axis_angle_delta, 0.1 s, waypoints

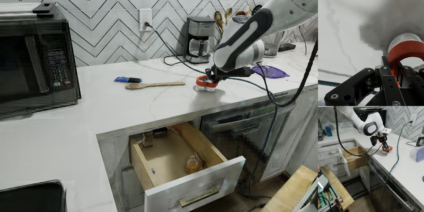R 601 -214 32, 34 -23 -91, 57 82 0, 12. Camera 43 584 465, 66 -54 -53, -61 -79 4

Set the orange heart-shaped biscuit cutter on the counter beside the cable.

position: -0.2 0.2 0.1; rotation: 0.86 -0.48 0.20 0.3; gripper: 0.0
